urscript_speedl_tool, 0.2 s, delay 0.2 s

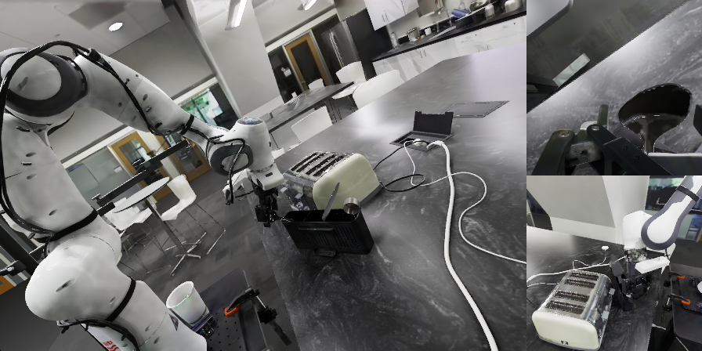R -179 383 755, -31 93 21, 41 -7 91, 80. Camera 512, -16 30 94, 88 48 0

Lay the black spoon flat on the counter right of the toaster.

speedl(in_tool([0.000, 0.000, 0.000, 0.00, 0.00, 0.00]), a=5)
rq_move(23)
